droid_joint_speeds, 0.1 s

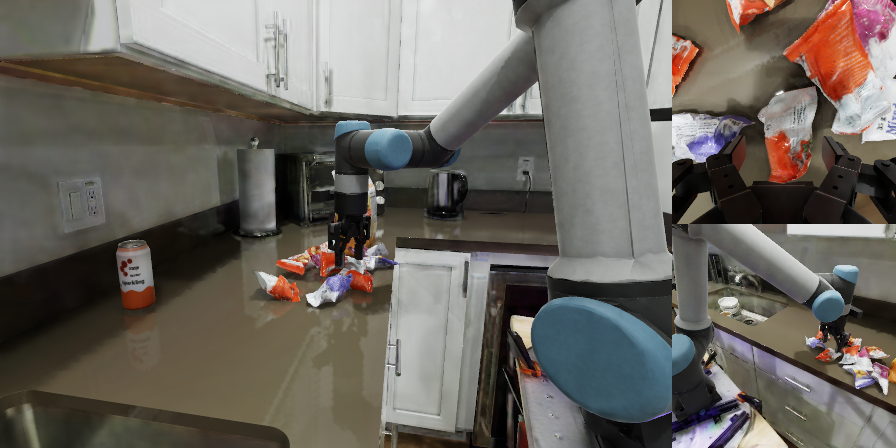R joints -220 -75 110 -125 -90 -25, 493 -235 66, 0 1 -100, -26 -96 -1, 68. Camera 237 513 321, 35 -91 -21, -93 -36 1

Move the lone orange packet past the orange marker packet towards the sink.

[-0.02, 0.01, 0.05, -0.06, 0.00, -0.03, 0.20]
